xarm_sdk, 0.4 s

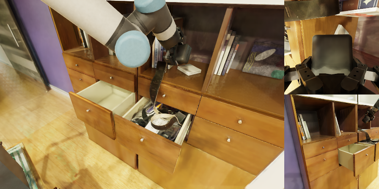R 753 -309 505, 71 -4 -70, 69 18 70, 76. Camera 205 -594 708, 61 55 -57, 68 -73 1
arm.set_servo_cartesian([753.0, -308.9, 505.3, 135.1, 9.0, 96.0])
arm.set_gripper_position(763)

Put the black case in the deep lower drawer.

arm.set_servo_cartesian([682.7, -262.6, 574.5, 150.9, 14.9, 96.6])
arm.set_gripper_position(364)
